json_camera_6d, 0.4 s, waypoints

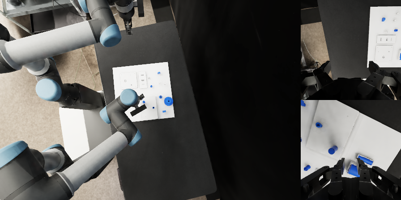R -95 13 1001, 0 10 100, -87 50 -5, 28. L -108 -384 821, 0 9 100, 10 99 -9, 85. Camera 1081, 0 -10 -100
{"right": {"position": [-0.095, 0.013, 1.001], "rotation": [0.501, 0.861, -0.087, -0.865, 0.499, -0.045], "gripper": 0.028}, "left": {"position": [-0.108, -0.384, 0.821], "rotation": [0.995, -0.095, 0.013, 0.096, 0.991, -0.094], "gripper": 0.085}}

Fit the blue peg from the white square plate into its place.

{"right": {"position": [-0.043, 0.010, 1.005], "rotation": [0.834, 0.549, -0.053, -0.552, 0.830, -0.077], "gripper": 0.028}, "left": {"position": [-0.108, -0.384, 0.820], "rotation": [0.995, -0.097, 0.013, 0.097, 0.991, -0.093], "gripper": 0.085}}
